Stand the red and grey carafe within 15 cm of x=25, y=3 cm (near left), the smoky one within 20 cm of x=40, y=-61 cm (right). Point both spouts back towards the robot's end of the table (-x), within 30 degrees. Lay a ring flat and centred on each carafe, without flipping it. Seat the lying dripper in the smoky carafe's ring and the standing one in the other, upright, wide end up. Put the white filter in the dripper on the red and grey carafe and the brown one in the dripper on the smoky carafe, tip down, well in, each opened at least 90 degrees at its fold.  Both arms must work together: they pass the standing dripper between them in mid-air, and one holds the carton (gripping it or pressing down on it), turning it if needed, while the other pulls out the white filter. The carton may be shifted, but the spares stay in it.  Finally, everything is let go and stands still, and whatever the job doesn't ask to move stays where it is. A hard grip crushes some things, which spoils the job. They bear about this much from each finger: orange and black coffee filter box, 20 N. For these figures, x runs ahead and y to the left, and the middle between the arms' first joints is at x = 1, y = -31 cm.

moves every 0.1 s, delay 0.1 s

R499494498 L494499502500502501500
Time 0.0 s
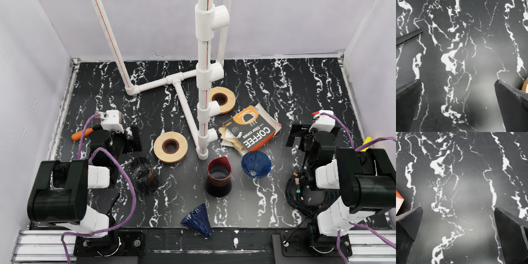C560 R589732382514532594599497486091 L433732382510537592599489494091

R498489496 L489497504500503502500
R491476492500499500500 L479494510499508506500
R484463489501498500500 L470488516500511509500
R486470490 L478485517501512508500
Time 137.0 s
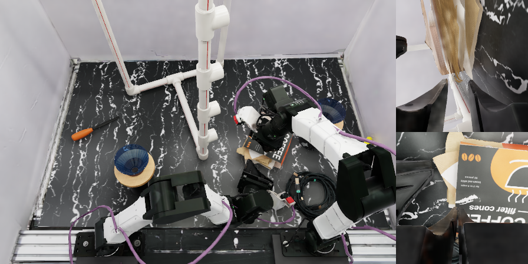C560 R548723360466593514537500593000 L541735353538524589490597478026

L494498508503497500500
L495501507502497501500
L497501506
L498499504
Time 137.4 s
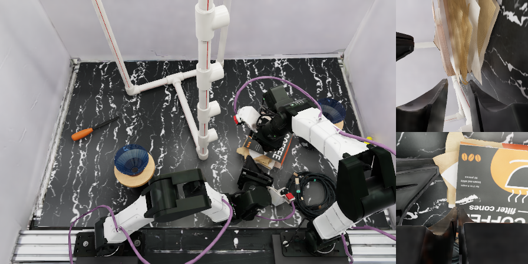C560 R548723360466593514537500593000 L540735355537523590489597479026

L499497504
L499496503
L500496502
L499497502
L499497502
L499497502
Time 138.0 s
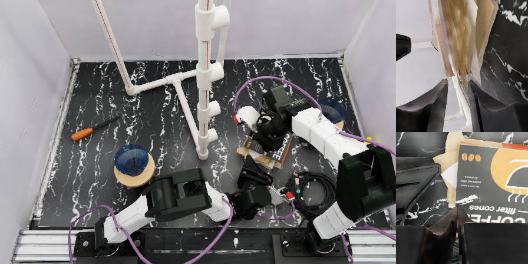C560 R548723360466593514537500593000 L540735356537523590489597480026

L499498501
hold
hold
hold
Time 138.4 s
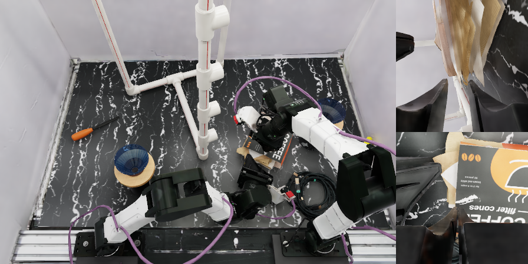C560 R548723360466593514537500593000 L540734357535522591490598480026

hold
hold
L500500500500501500474
L500500500500501500474
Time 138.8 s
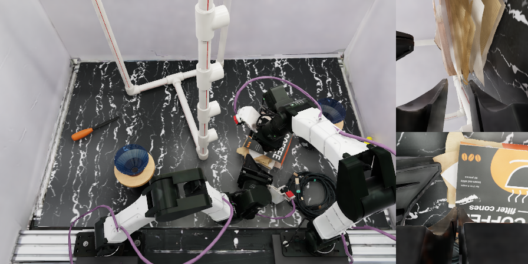C560 R548723360466593514537500593000 L540734357535522591491598480017

L500500500500501500483
hold
hold
hold
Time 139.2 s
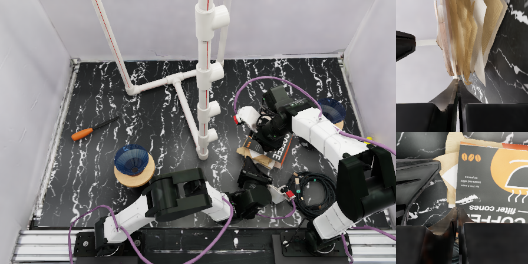C560 R548723360466593514537500593000 L540734357536521591491598481000

hold
L500502499
L500502499
hold
L499502499
hold
L499502499
L499501499
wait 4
R497502500501501503500
R494504500502502505500
R486510499504503511500
R480515495505504516500
R480519492505504517500
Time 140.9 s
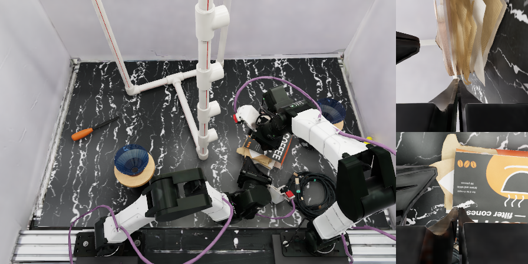C560 R547725361463591517539499592000 L540734357536521591491598481000

R480516496507504516500
R483513501506503513500
R488518499503501508500
R493519495500500505500
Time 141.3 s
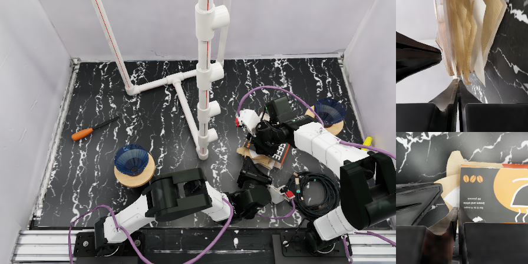C560 R542728362453584525543497590000 L540734357536521591491598481000

R497520491497500502500
R500520488495500500500
R503520486494500499500
R504520485494500498500 L499500498
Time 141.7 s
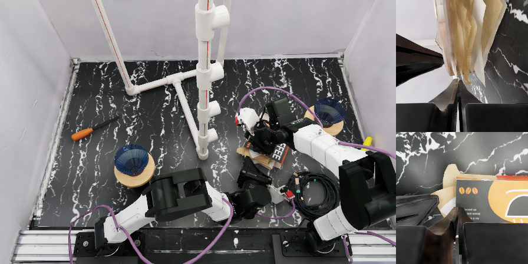C560 R540729364449581529544495590000 L540734357536521591491598481000

R504520484494500498500 L498500496
R505520484494500498500 L496501492
R505520484493500498500 L494500487
R505520483493500497500 L489500481
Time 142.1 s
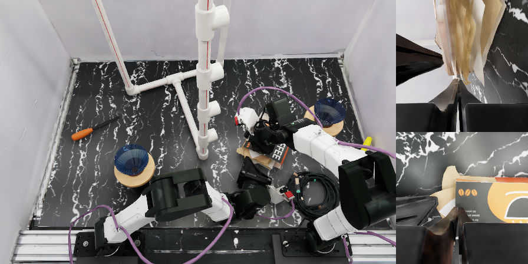C560 R540729364448580530544495590000 L539734356536521591491598481000

R506520483493500497500 L487499474
R506520483493500497500 L484498468
R507520483493500497500 L483497465
R507520483493500497500 L483496463
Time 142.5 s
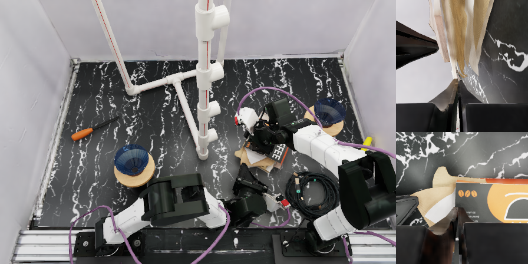C560 R539729364448580530543495590000 L536735349536522591489598481000

R507520483492500496500 L483496462
R508520482492500496500 L482495462
R508520482492500496500 L481495463
R508520482492500496500 L480491464500497499500
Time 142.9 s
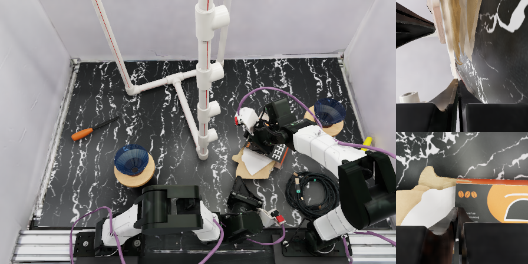C560 R539729364447579530543495590000 L530735336538522590489597481001

R508520482492500496500 L481488466500497498500
R508519482492500496500 L481479468500499498500
R508520482492500496500 L482470471501500498500
R509516482492500496500 L482459476501504497500
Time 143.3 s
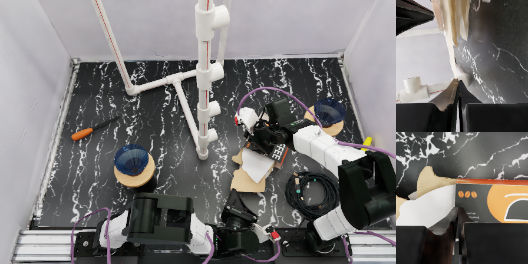C560 R539729364447579530543495590000 L525732326540524588486597480000

R510512481492500496500 L484452480502508497500
R511512481492500496500 L488462488502507497500
R513501480492501496500 L491461490503512498500
R515490478492501497500 L495461490503518499500
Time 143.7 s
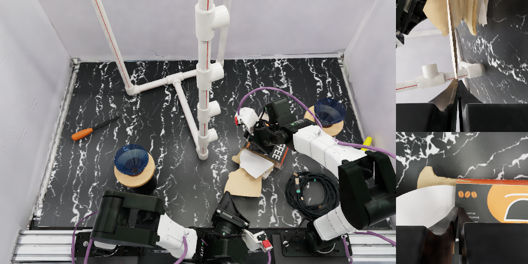C560 R539729364447579530543495590000 L520721322547522586487597482000

R513471478491502499500 L493454490505523498500
R511454481491504501500 L498444490505527495500
R502435489494506505500 L502441492507528492500
R493423491495508509500 L502444495509528493500
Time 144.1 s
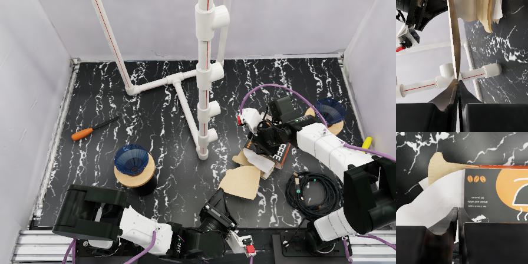C560 R542723360450583525545501589000 L515711320562521576483598487000

R488421482494509511500 L501448498511527493500
R486424474491510512500 L499450500513526493500
R487434468491509511500 L501454498513525492500
R488441465491508511500 L502459495513523492500
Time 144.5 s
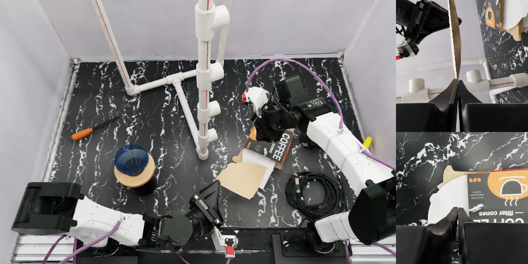C560 R539701360445579528553506585000 L512698321578512561486599499000

R489447465492507510500 L503462494512521492500
R493462473493505508500 L505472493509516494500
R493461474495505508500 L503472493509515493500
R492460473495505508500 L501472492510515493500
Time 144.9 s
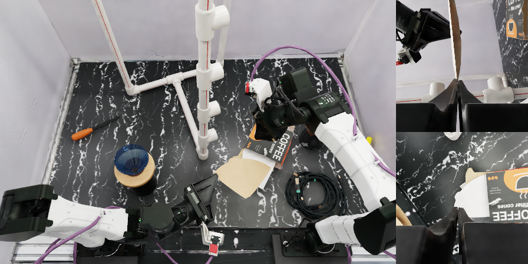C560 R536688353441576528558516580000 L511689321588502547492599510000

R490453470496505509500 L497470494511516493500
R492458475498504508500 L498472494509513493500
R494458474498504508500 L498471492510514493500
R495459471497505508500 L498476490510515494500
